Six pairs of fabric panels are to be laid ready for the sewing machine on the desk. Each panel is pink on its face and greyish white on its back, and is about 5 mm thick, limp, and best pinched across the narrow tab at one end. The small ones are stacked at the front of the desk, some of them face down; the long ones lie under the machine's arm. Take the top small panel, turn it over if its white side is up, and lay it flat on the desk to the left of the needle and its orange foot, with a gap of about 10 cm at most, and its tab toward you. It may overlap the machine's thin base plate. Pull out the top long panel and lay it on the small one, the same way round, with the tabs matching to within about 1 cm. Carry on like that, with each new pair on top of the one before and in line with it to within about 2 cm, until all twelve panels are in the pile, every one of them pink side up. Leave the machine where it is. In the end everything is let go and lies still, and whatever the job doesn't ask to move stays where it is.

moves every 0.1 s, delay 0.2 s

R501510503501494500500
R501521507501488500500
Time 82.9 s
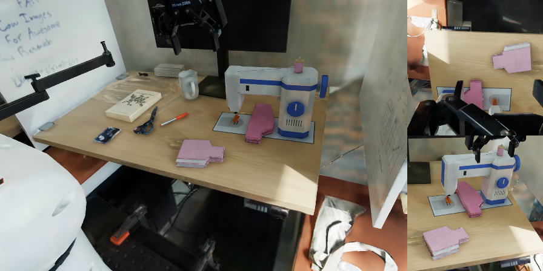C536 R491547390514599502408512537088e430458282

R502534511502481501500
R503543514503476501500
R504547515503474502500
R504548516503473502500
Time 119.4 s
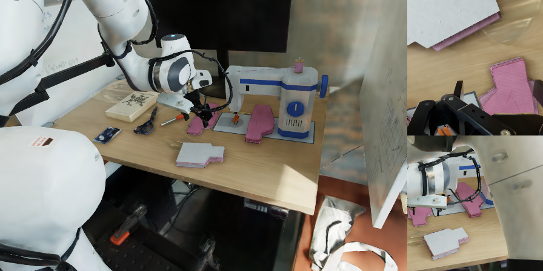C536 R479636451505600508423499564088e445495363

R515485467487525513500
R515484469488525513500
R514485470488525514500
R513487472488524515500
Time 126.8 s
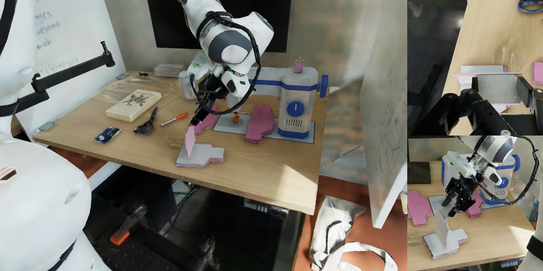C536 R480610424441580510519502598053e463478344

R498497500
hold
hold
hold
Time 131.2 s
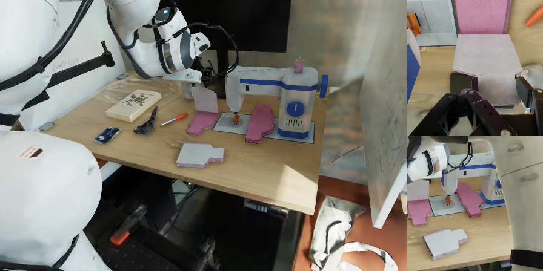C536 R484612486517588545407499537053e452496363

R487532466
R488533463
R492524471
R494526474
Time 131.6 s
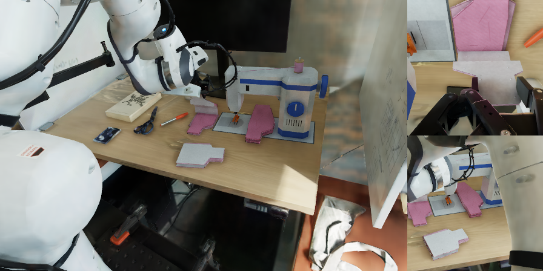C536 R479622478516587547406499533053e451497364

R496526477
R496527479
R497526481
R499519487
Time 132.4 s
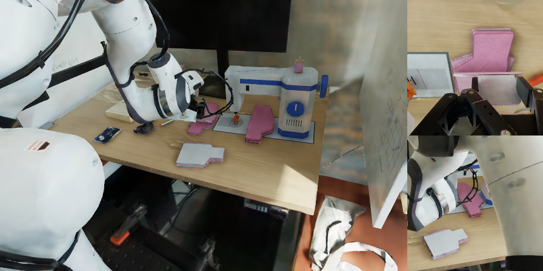C536 R475636466515587547405500532053e447501367

R503511496501503499490
R504510497501503499490
R504510497501503499490
R504510497500503499490
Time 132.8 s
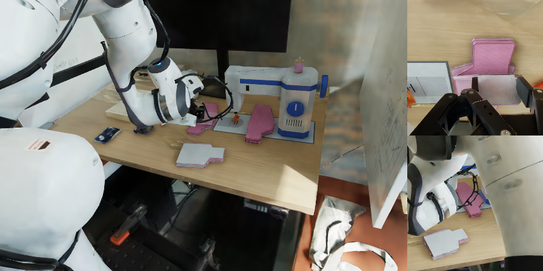C536 R474639465515587547405499532053e447503368

R504507498500503499490
R505504500500503499490
R505502501501503499490
R505501501501503499490
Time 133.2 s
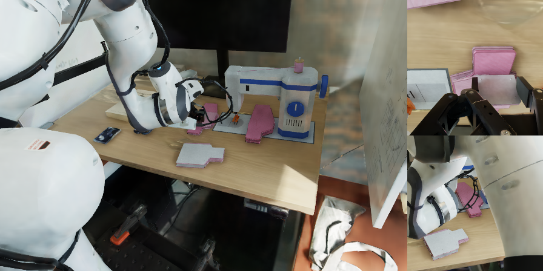C536 R474641464515587546405499533053e447504368

R505501501501503499490
R505502501
R504502501
R502502501
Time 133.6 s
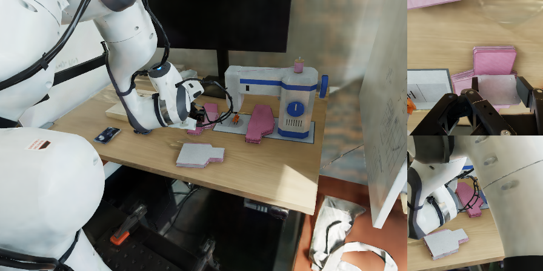C536 R475641464516587547406499534053e446504368

R501501501
R501500502
R501500502
R501500502
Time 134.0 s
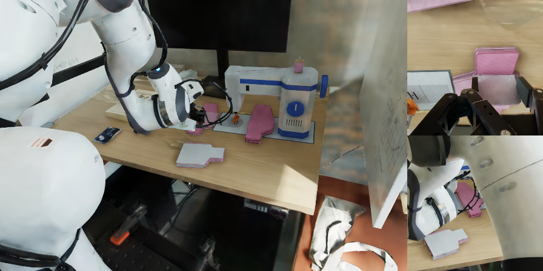C536 R475641464517587547406500535053e445505369

hold
hold
hold
hold
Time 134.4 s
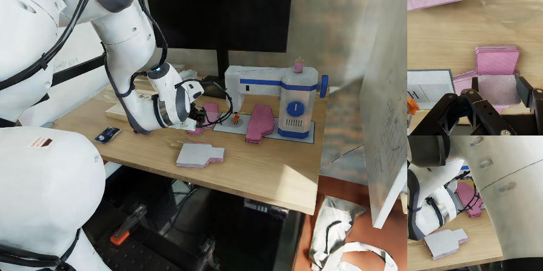C536 R475641464517587547406500535053e445505369

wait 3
R500499499499500500536
R500499499499500500536
R500498499499500500536
R500498499499500500526
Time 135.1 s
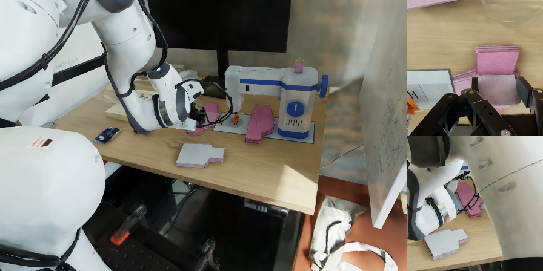C536 R475641464517587547406500535062e445505369

R502484491499500500516
R505470482498500500507
R516469473497499501500
R526472465495499502500
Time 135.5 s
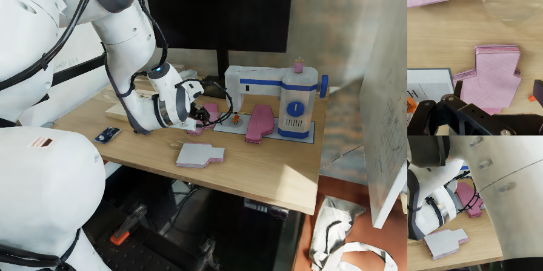C536 R476641465518586547406500535088e446504368

R534480459492498502500
R525486465493497502500
R524490468493497502500
R523492469492496502500
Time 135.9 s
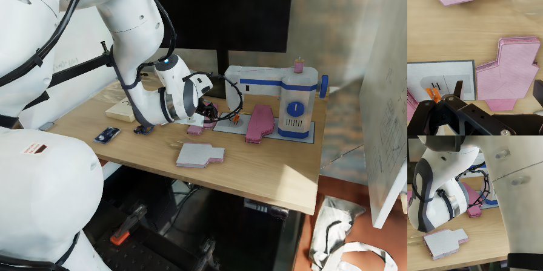C536 R487634458518588545407500538088e453498364

R526494468492496503500
R520493473493496502500
R525494474493496502500
R527495475493496502500
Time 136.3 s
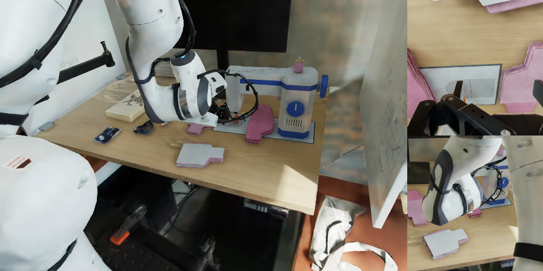C536 R497634451516590540408499538088e463495359

R530496475492496502500
R524495481494496501500
R528497485494495501500
R529499487493495502500
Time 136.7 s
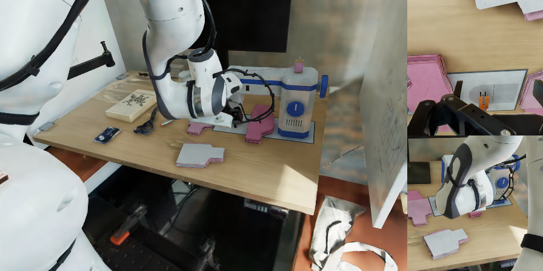C536 R506635446514592536408499538088e471494355

R535501488493495502500
R528502491495496501500
R529506493495496501500
R525510495495496502500
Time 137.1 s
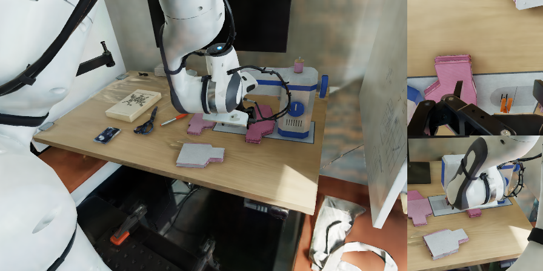C536 R516635442513594531408500538088e478494350

R523511497495495502500
R522509498496496502500
R517508499496496501500
R510509501497496501500
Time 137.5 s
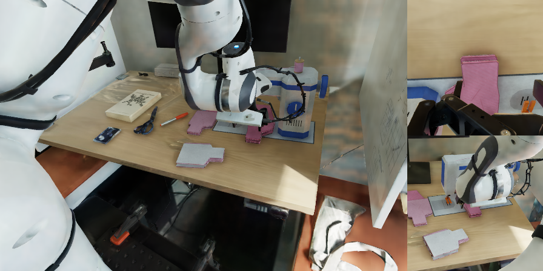C536 R526637439511595528407500538088e484497348

R504510503497496501500
R500511504498496501500
R499511504498496500500
R500511503498496500500
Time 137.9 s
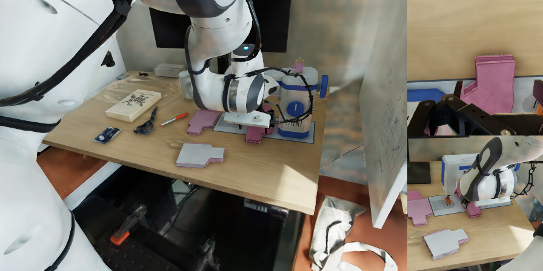C536 R530640439511596526408500538088e487501348

R501510503498496500500
R501509503498496500500
R500506502498496500500
R500504501498496500500
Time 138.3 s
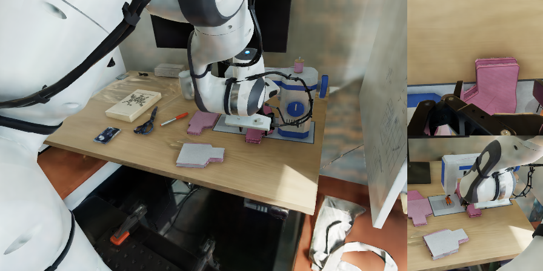C536 R530643440510596526408499538088e488503349

R499501500498496500500
R499500500498496500500
R498500499498496500500
R498500499498496500500
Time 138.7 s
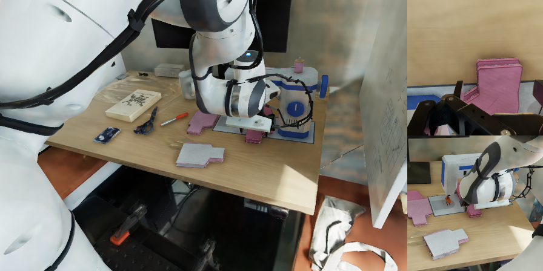C536 R531644440510596526407499538088e488504349

R498500499499497500500
hold
hold
hold
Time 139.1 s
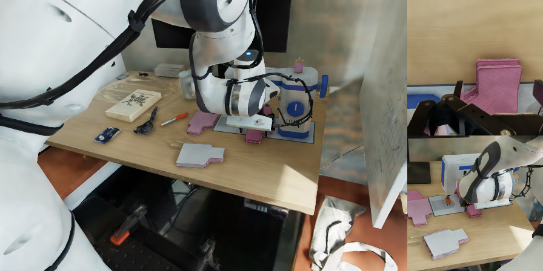C536 R530644440509596525406500535088e488504349

hold
hold
hold
hold
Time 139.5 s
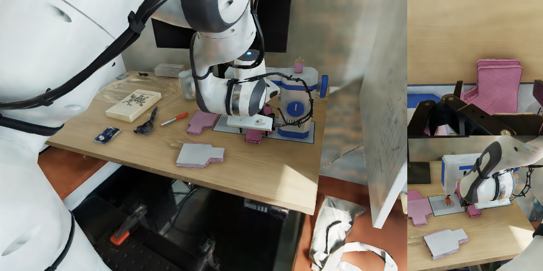C536 R530644440509596525406500535088e489504349

R499500500500500500494
R498500500500500500494
R498500500500500500487
R499500500500500500492
R499500499500500500488
R499500499500500500494
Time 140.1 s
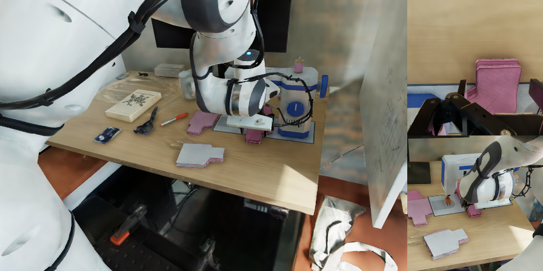C536 R530644440509596525406500535074e489504349

R499500499500500500462
R499500499500500500467
R499500499500500500469
R499500499500500500480
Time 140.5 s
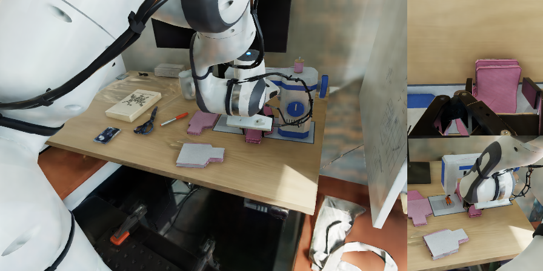C536 R530644440509596525406500535055e489504349

R499500499500500500483
R499500499500500500483
R499500499500500500483
hold
R499494498
R499488497
R498472495
R498456494
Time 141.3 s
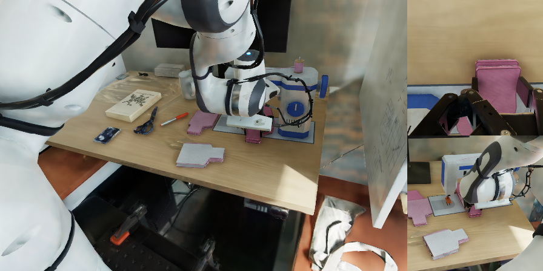C536 R530644440509596525406500534053e488503348

R498437491
R497425487
R496419484
R494417482
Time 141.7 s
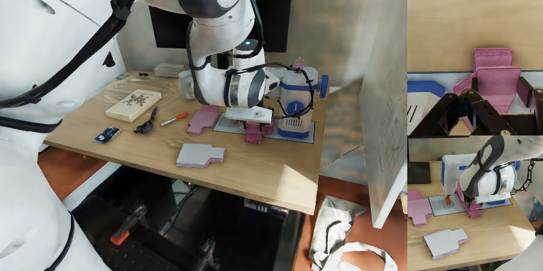C536 R530631441509596527406500534053e486496344

R493418481
R492420481
R493430482
R493438484
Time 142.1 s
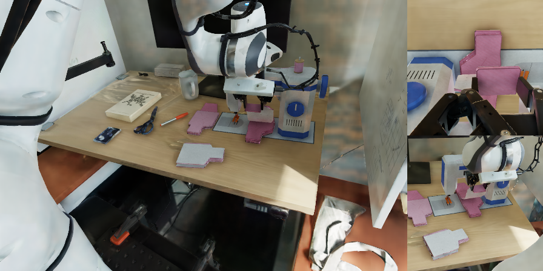C536 R530611439510596526406500534053e481483336

R494460487
R495477491
R497490494
R498496496
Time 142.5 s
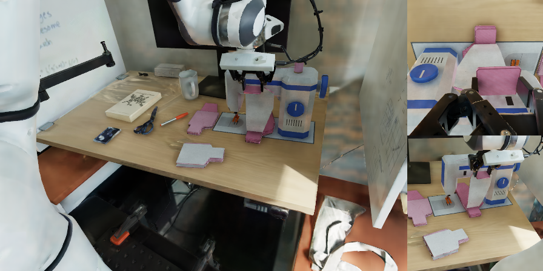C536 R528594435510596526406501534053e475474329

R499497497
R500495499
R500494499
R500495500
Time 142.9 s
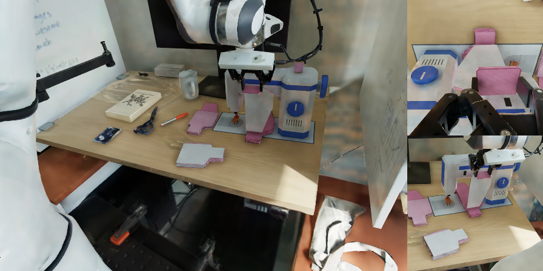C536 R528594434510596525406500534053e474473328

R500496500
R500498500
hold
hold
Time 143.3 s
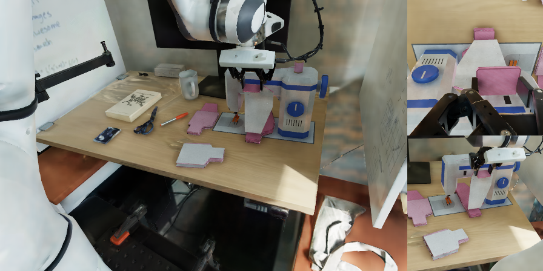C536 R528592434509596526406500535053e473473328

hold
hold
hold
hold
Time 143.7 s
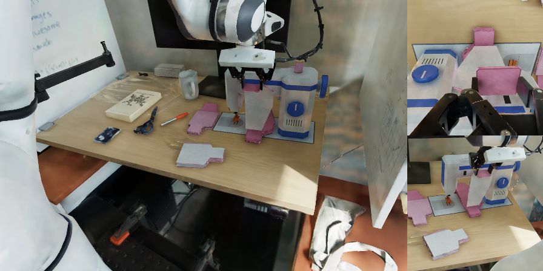C536 R528592434509596525406500535053e473473328

hold
hold
hold
hold
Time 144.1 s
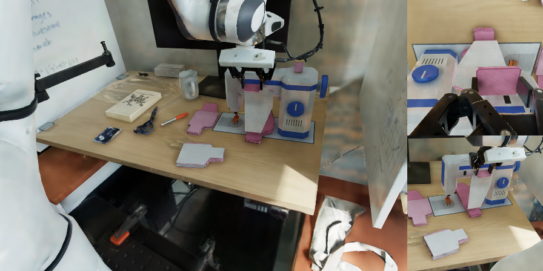C536 R528592434509596525406500535053e473473328

hold
hold
hold
hold
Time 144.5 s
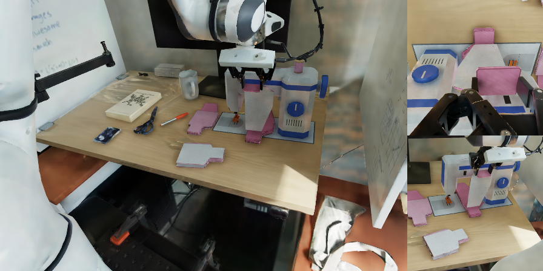C536 R528592434509596525406500535053e473473328

hold
hold
hold
hold
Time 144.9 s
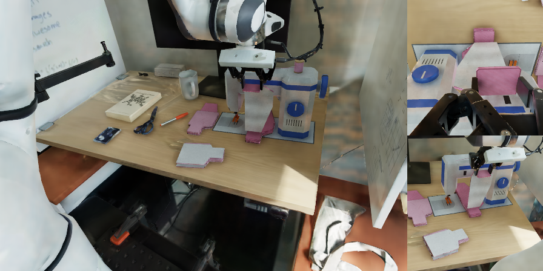C536 R528592434509596525406500535053e473473328

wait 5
R486500506
R472500511501500499490
R468500512
R461498515
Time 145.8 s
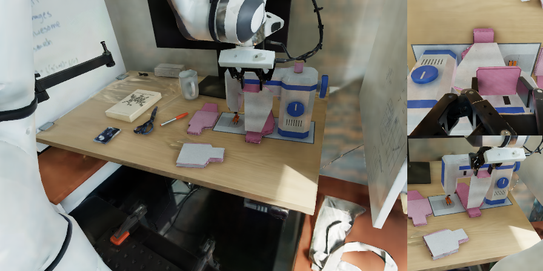C536 R527593434509596525406499534053e473473328

R459496515503502498490
R457495515503503497490
R465494510503503497490
R465494509503503496490
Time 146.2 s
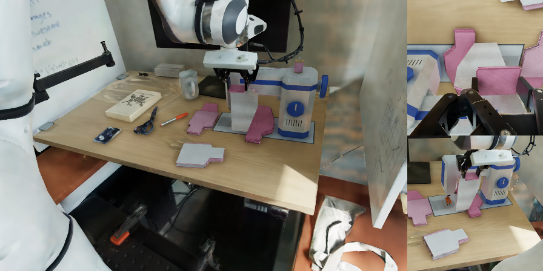C536 R513594440507596526405498532053e470472330

R465493509503503496490
R461494511503503496490
R467494509503503497490
R466494510503503497490
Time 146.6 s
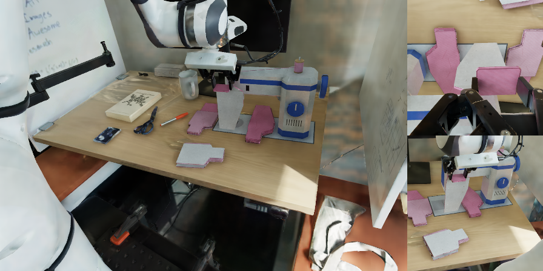C536 R502594444508596527406499533053e466471332

R465494511503503497490
R461494514504503497490
R468494511504503497490
R470494517504502497490
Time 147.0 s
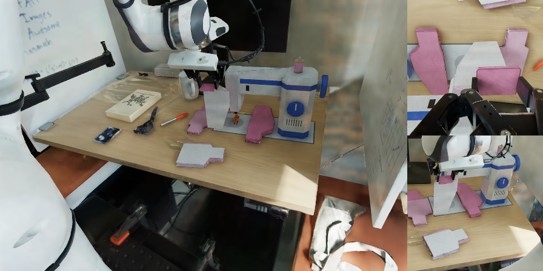C536 R492594447509596528406499533053e463471333

R473494523505503497490
R472495531506503497490
R478495529505502497490
R487498537506502497490
